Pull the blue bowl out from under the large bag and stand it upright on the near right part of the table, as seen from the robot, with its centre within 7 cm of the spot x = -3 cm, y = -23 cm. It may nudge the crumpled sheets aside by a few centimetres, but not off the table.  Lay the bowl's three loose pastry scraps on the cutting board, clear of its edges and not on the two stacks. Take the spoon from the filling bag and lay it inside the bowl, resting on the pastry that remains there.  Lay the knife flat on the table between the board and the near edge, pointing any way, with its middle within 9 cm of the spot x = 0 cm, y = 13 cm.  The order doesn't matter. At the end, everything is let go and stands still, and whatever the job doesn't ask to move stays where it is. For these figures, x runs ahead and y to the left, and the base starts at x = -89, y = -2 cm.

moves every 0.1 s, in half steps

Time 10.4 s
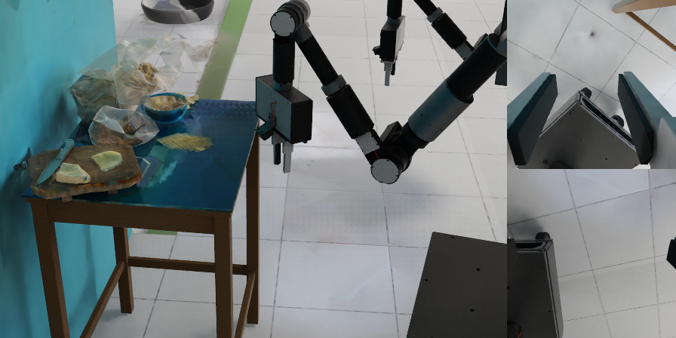C528 R603725799502600500533500594082e666709789 L516696607500600500455500589033e569692600 E531543

B514504479
B514504478
B514504478
B514504478
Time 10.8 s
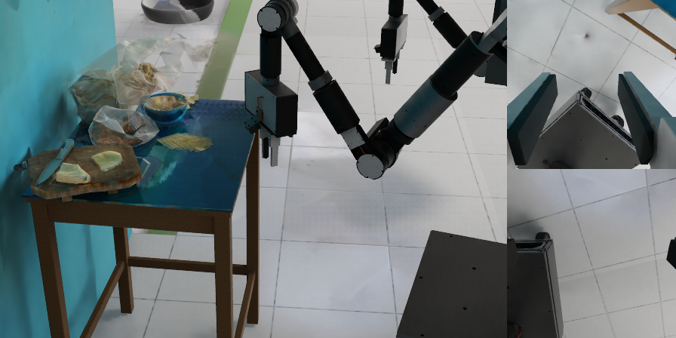C528 R604725802502600500537500593082e667709790 L510696614500600500459500591033e562692605 E531543

B514504479
B514504479
B514504479
B515504479
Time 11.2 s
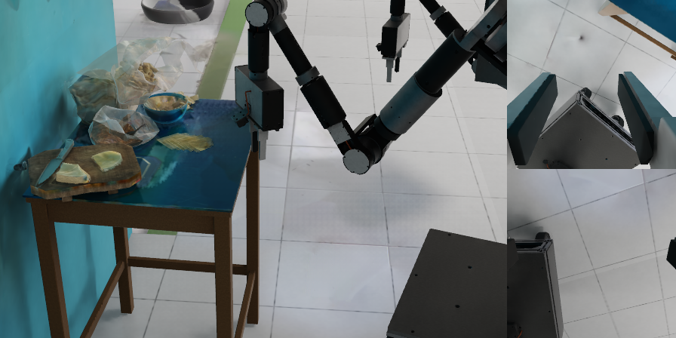C528 R606725805502600499540500592082e668709791 L504696622500600500463500593033e556692610 E531543

B515504478
B515504479
B514504479
B514504479
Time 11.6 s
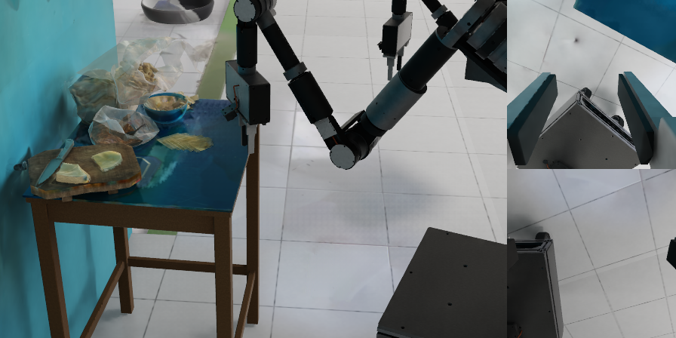C528 R608725808502600499544500590082e669709792 L498696629500600500466500594032e550692616 E531543

B514503479
B514503478
B514503478
B514503478
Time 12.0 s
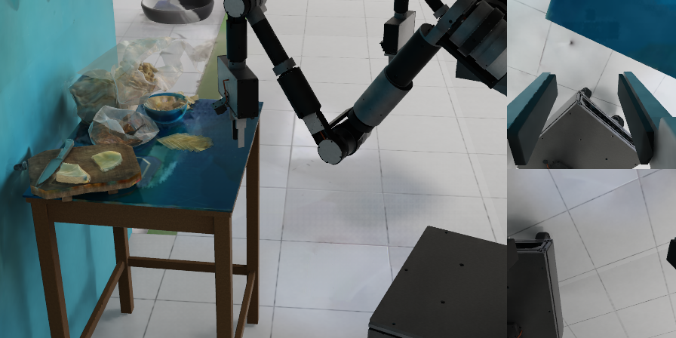C528 R610725811502600499548500588082e670709792 L493696636500600500470500595032e544692621 E531543

B515503479
B515502479
B515502479
B515502479
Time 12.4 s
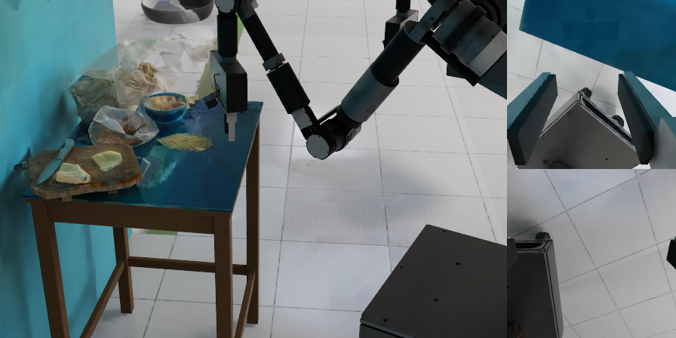C528 R611725814502600499551500586082e671709792 L488696644500600500474500597032e539692627 E531543

B515502478
B515502478
B515502478
B515502479
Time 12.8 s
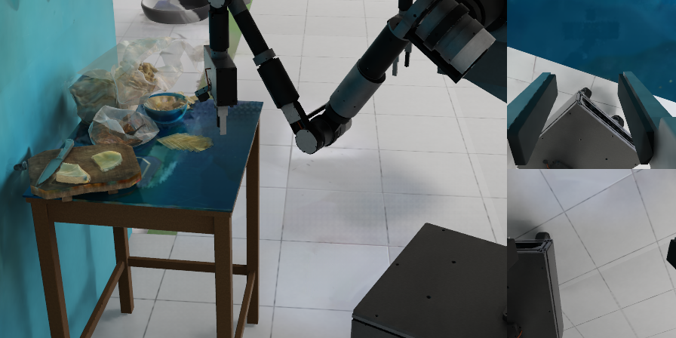C528 R614725817502600499555500584082e673709793 L483696652500600500478500598032e533692633 E531543

B515502479
B515502479
B514502479
B514502479
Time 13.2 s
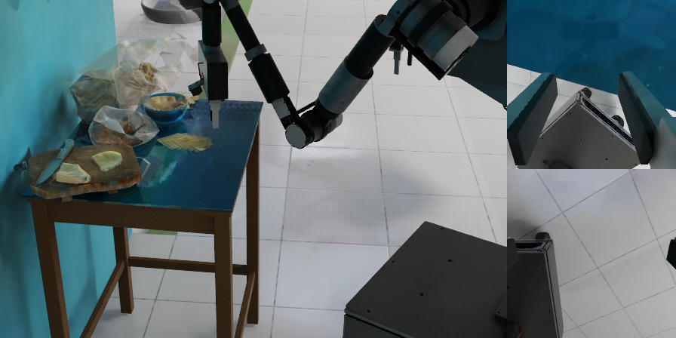C528 R616725820502600499558500582082e674709794 L479696660500600500482500598032e528692639 E531543

B514502479
B515502479
B515502479
B515502478
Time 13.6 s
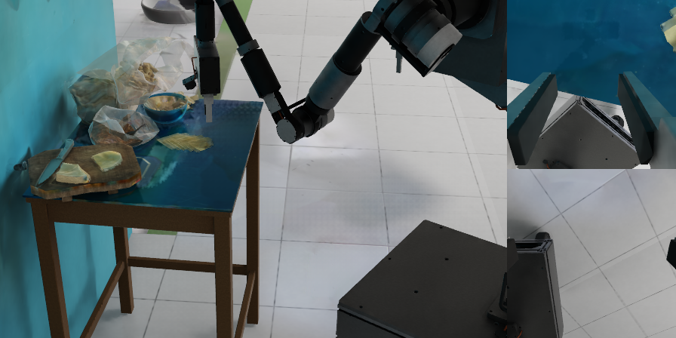C528 R618725823502600499561500579082e675709794 L475696669500600500486500599032e523692645 E531543

B515502478
B515502478
B515502478
B515502479
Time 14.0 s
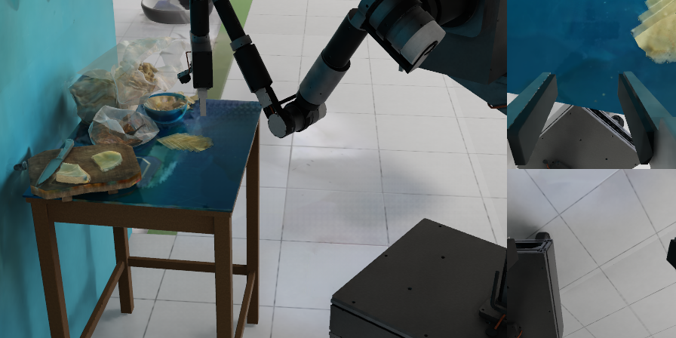C528 R621725826502600499564500577082e677709794 L472696677500600500490500599032e519692652 E531543

B515502479
B511501485
B507501490
B504500495
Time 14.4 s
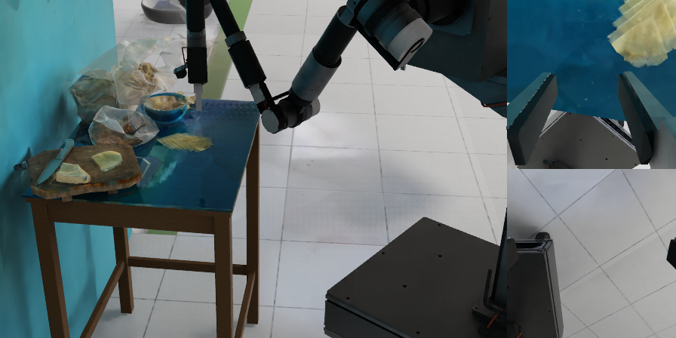C528 R623725827502600499566500575082e678709795 L470696684500600500493500600032e516692657 E531543

hold
hold
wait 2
L457498483500478500500
L415496466500456500500
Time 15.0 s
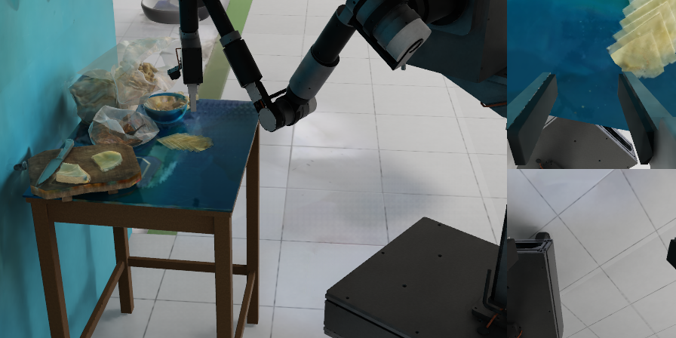C528 R623725828502600499567500575082e678709795 L463697682501600500483500598032e513690657 E531543

L402494460500450500500
L402494462500450500500
L402494462500450500500
L402494462500450500500
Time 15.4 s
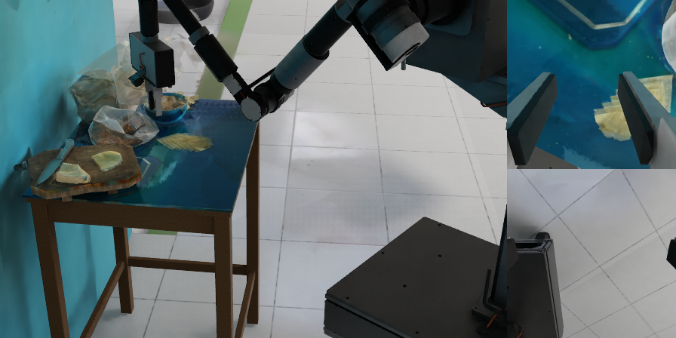C528 R623725828502600499567500575082e678709795 L442696674500600500447500585032e503682656 E531543

L402496462500452500500
L402494462500452500500
L404492460500450500500
L404492460500450500500
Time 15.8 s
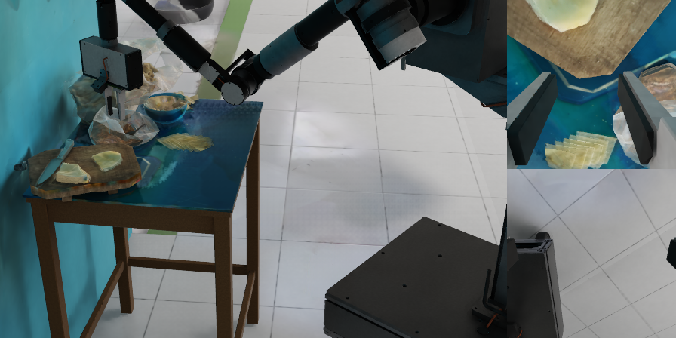C528 R623725828502600499567500575082e678709795 L420696666500600500419500558032e492671653 E531543

L404494460500452500500
L404492462500452500500
L402492462502450500500
L402492462502450500500
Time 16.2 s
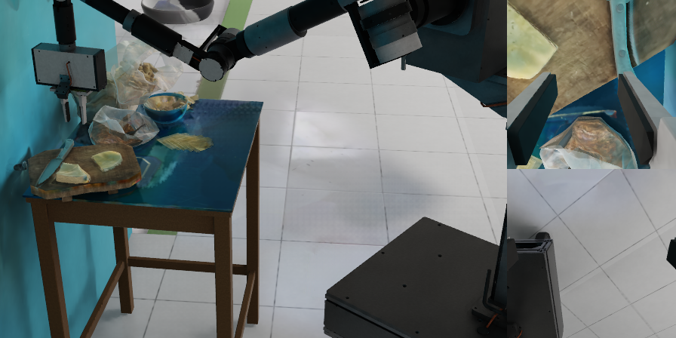C528 R623725828502600499567500575082e678709795 L399695658500600501403500523032e481656649 E531543

L445492477500474500500
L488492492
hold
hold
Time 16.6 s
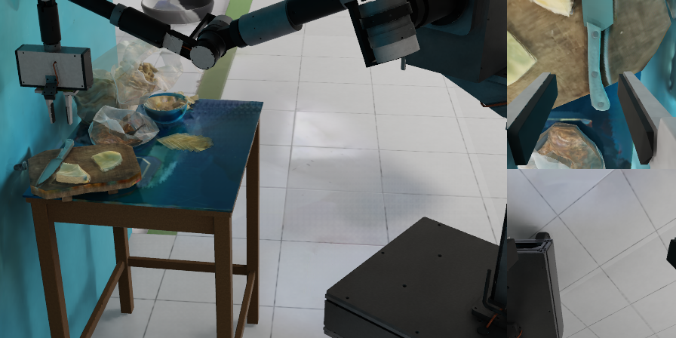C528 R623725828502600499567500575082e678709795 L394694656500600501401500516032e478649646 E531543

hold
L498534500
L494568499500498500500
L496578499
L496576499
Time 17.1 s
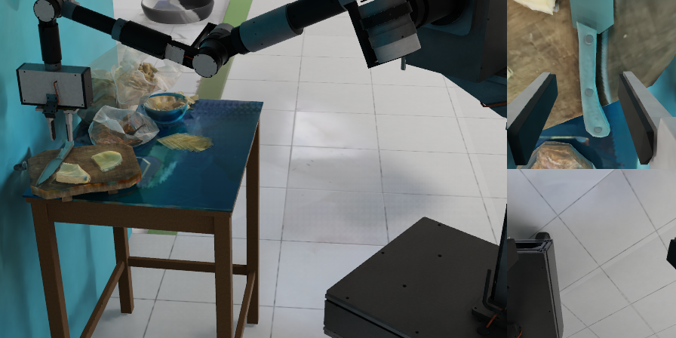C528 R623725828502600499567500575082e678709795 L393707657499600501401499516032e479653645 E531543

L500562498
L502546498
L502524498500498498468e498508486
L502506498500498498468e496502489
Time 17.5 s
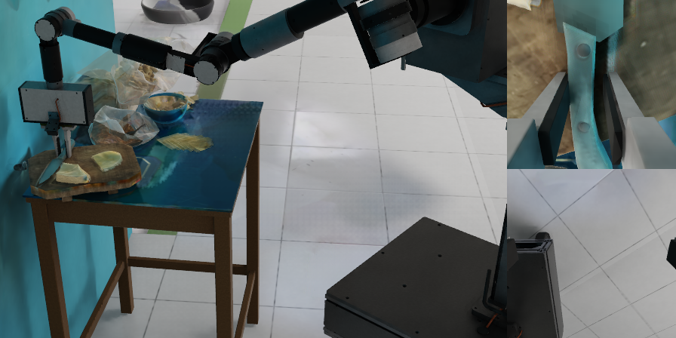C528 R623725828502600499567500575082e678709795 L393716657501600501401500515016e479656643 E531543

L500500498500500500484
L500498500500500500484
L500500500500500500484
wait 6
L500462498
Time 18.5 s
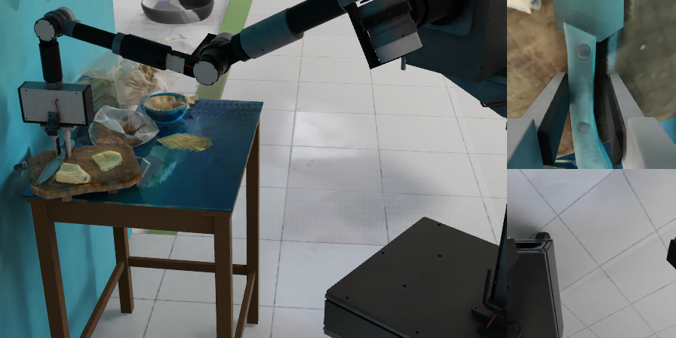C528 R623725828502600499567500575082e678709795 L394715656501600501401501515017e479657643 E531543

L500424498
L531430505500506502490
L566450507500510502490
L595478512500514502490
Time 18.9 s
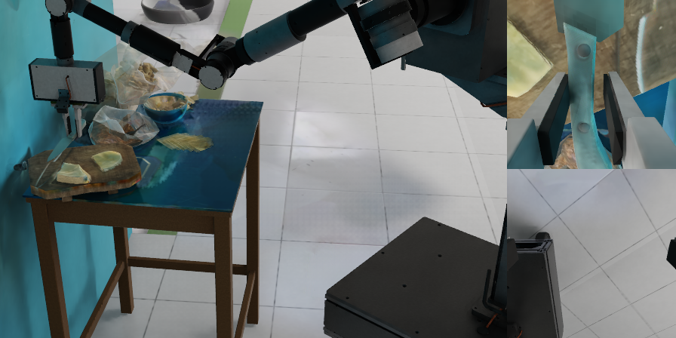C528 R623725828502600499567500575082e678709795 L403702656500600500402500520017e484662646 E531543

L614500515500518500490
L618508514500520500490e569592511
L618508514500518500490e568584507
L620506512500518500490
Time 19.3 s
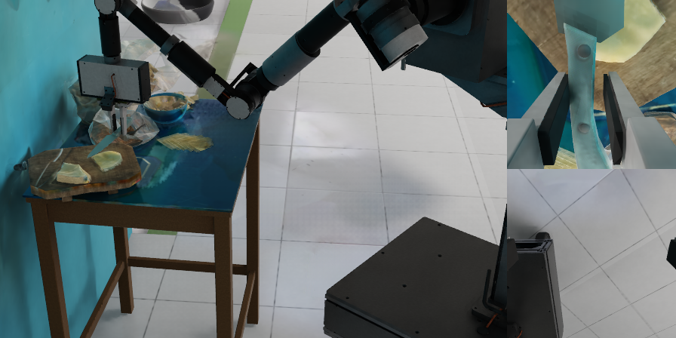C528 R623725828502600499567500575082e678709795 L429702659501600500406501533017e498681649 E531543

L620508514500520500490
L618506514500518500490
L618506514500518500490
L616520513500520500490
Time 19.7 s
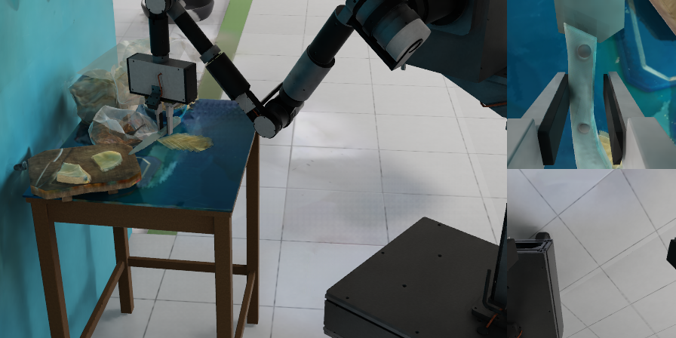C528 R623725828502600499567500575082e678709795 L455703661500600500411500547017e513693651 E531543

L610534512500520500490
L570564506500512500490
L533584504
L518592499
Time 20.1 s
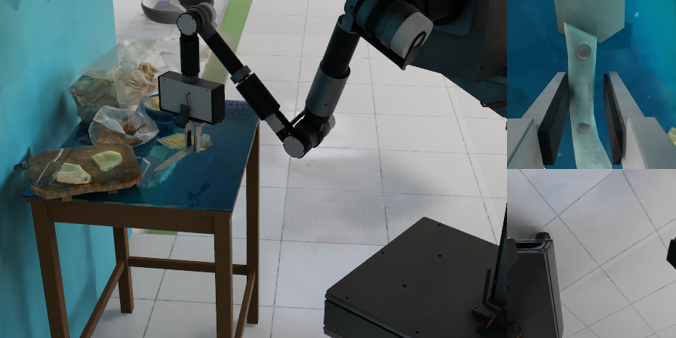C528 R623725828502600499567500575082e678709795 L467717663499600501415499553017e529703648 E531543

L508592497
L504562497
L506536497
L502514500500500498514
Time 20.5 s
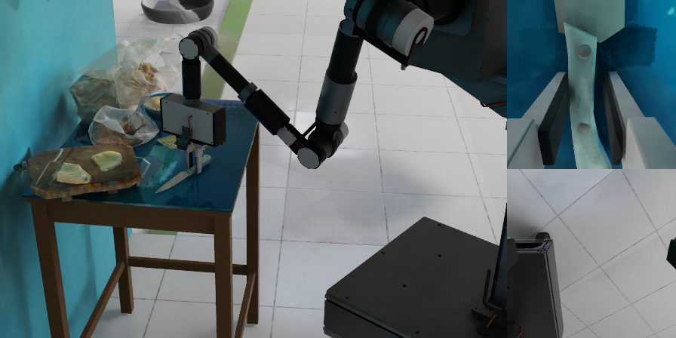C528 R623725828502600499567500575082e678709795 L467729663500600500416500553021e536707645 E531543

L502504500500500498514
L500500500500500500505
hold
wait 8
L499456506
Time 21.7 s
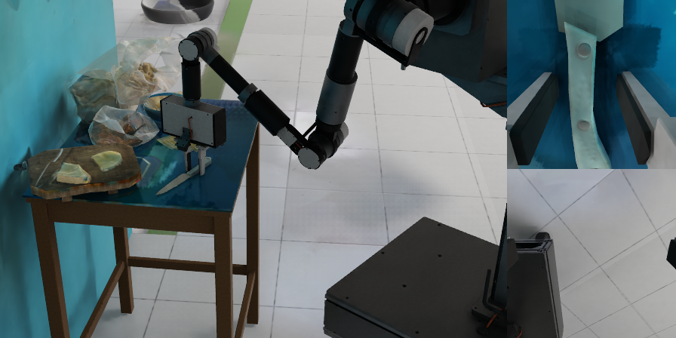C528 R623725828502600499567500575082e678709795 L468728663501600500416501553031e535707646 E531543

L498414513
L484426562503502506493
L475450604506506509493
L480464619507508507500
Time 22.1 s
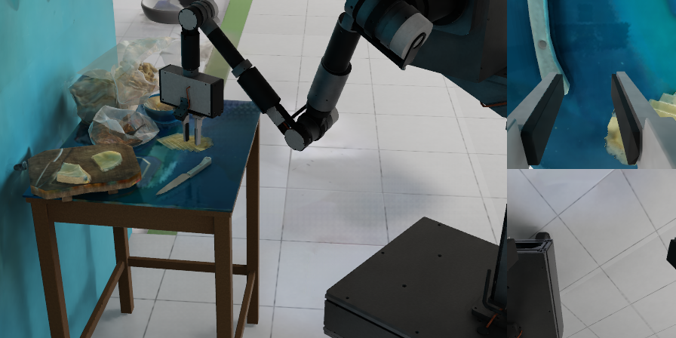C528 R623725828502600499567500575082e678709795 L465715678497600502417496555025e528700655 E531543

L480472621507508507500
L480474623506508509500e480468536
L478474623506506509500e472468529
L478476621505508507500
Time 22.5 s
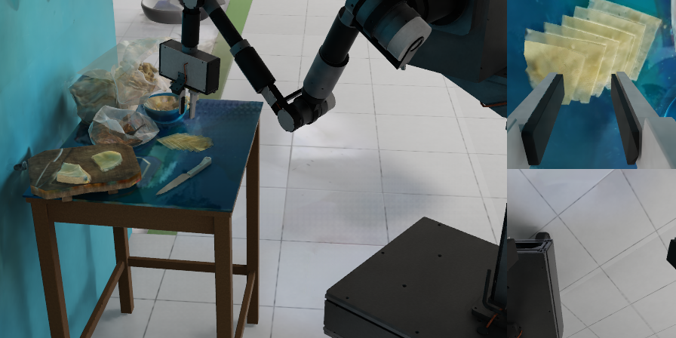C528 R623725828502600499567500575082e678709795 L460709704491599507420488559025e524693664 E531543

L478474621505508507500
L481484613505506507500
L483494604505506507500e466468514
L491496556503504504500e471484497
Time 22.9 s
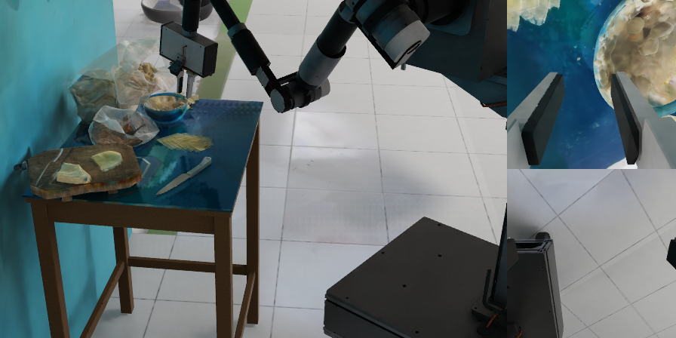C528 R623725828502600499567500574082e678709795 L457707728487598512423482562025e521685671 E532543

L495498509
hold
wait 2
L496518501
L492538503
